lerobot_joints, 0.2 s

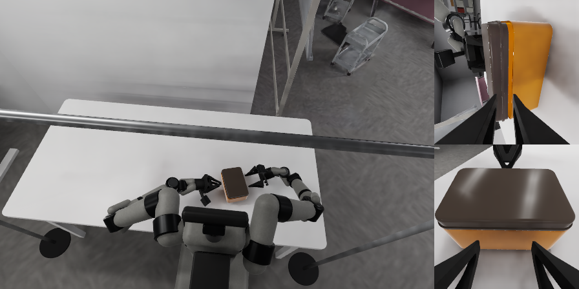R joints -29 49 -53 -67 35 -41 -82, 365 -153 53, -28 88 -37, 95 30 0, 62. L joints 5 63 -32 -130 -66 -29 -6, 314 6 86, 26 -88 -40, -11 38 -92, 19. Camera -191 -10 1275, 53 3 -85, 9 -100 2
{"right_j1.pos": -29.5, "right_j2.pos": 48.9, "right_j3.pos": -53.0, "right_j4.pos": -66.7, "right_j5.pos": 35.3, "right_j6.pos": -40.6, "right_j7.pos": -82.3, "right_grip.pos": 69, "left_j1.pos": 4.9, "left_j2.pos": 63.5, "left_j3.pos": -32.1, "left_j4.pos": -130.4, "left_j5.pos": -66.2, "left_j6.pos": -29.1, "left_j7.pos": -5.9, "left_grip.pos": 21}

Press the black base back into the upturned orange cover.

{"right_j1.pos": -29.5, "right_j2.pos": 48.9, "right_j3.pos": -53.0, "right_j4.pos": -66.7, "right_j5.pos": 35.4, "right_j6.pos": -40.6, "right_j7.pos": -82.3, "right_grip.pos": 70, "left_j1.pos": 4.9, "left_j2.pos": 63.5, "left_j3.pos": -32.2, "left_j4.pos": -130.4, "left_j5.pos": -66.2, "left_j6.pos": -29.1, "left_j7.pos": -5.9, "left_grip.pos": 20}
